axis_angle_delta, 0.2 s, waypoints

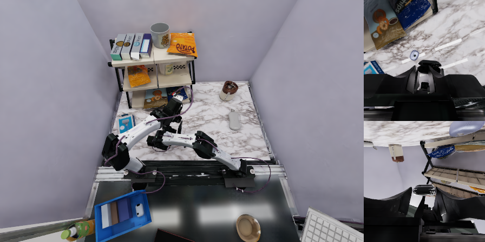R 294 84 147, 88 -35 -33, 37 93 -1, 69. L 319 94 181, 69 -17 -70, -31 -95 -8, 32. Camera -166 47 964, 49 0 -87, -1 -100 0

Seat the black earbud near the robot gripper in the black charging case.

right position: -0.1 0.1 0.1; rotation: 0.73 -0.57 0.39 0.5; gripper: 2.7
left position: -0.3 -0.1 3.5; rotation: -0.80 -0.60 -0.08 1.9; gripper: 3.1
